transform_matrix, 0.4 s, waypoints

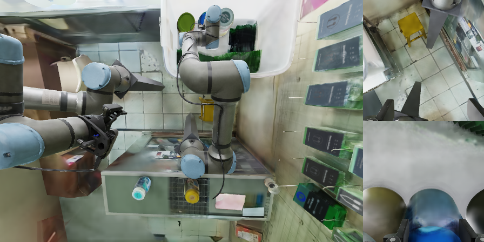R 628 175 140, 9 10 -99, -73 68 0, 63. L -20 62 744, 6 -19 -98, -96 -29 0, 87. Camera 242 -41 1257, -18 -10 -98, 70 -71 -6
right matrix: -0.674 -0.733 0.092 0.628 -0.726 0.680 0.098 0.175 -0.134 0.000 -0.991 0.140; gripper: 0.063
left matrix: 0.282 -0.958 0.057 -0.020 -0.938 -0.288 -0.192 0.062 0.201 0.000 -0.980 0.744; gripper: 0.087

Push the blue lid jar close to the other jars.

right matrix: -0.675 -0.732 0.089 0.630 -0.726 0.681 0.096 0.179 -0.131 0.000 -0.991 0.138
left matrix: 0.284 -0.957 0.058 -0.019 -0.938 -0.290 -0.192 0.062 0.200 0.000 -0.980 0.744
